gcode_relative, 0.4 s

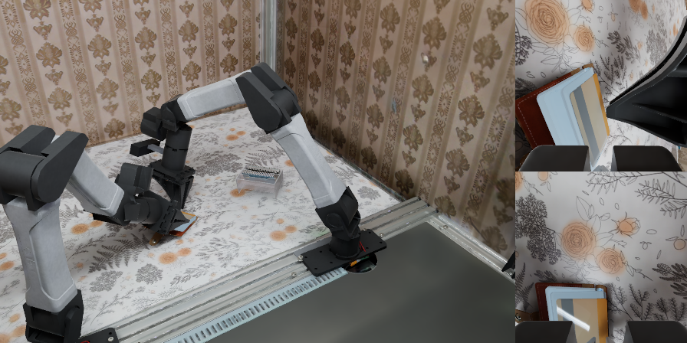R 309 -31 30, -8 32 -94, 59 -75 -31, 10. L 240 -19 35, 49 -62 -62, 23 -59 78, 0. Camera -630 252 762, 74 -39 -55, -47 -88 0

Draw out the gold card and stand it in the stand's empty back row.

T1 G91 G1 X0.0 Y0.0 Z0.0 A0.0 B0.0 C0.0 S11.2
T2 G91 G1 X0.6 Y0.2 Z1.0 A0.0 B-0.2 C0.4 S0.0
